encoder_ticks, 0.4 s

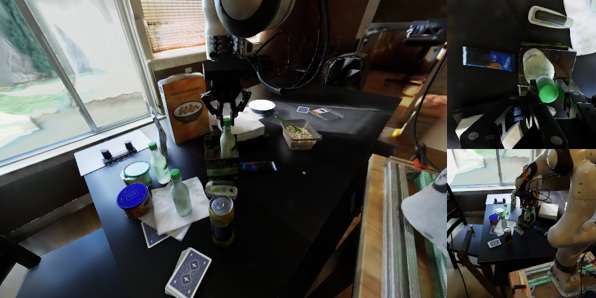R joints -4 9 10 -132 -3 140 53, 522 59 229, 0 0 -100, 69 72 0, 25. Camera 255 426 467, 49 -63 -60, -81 -59 -4
2006,2148,2163,551,2015,3641,2654,25

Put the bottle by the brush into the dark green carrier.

2008,2163,2161,535,2007,3674,2662,0
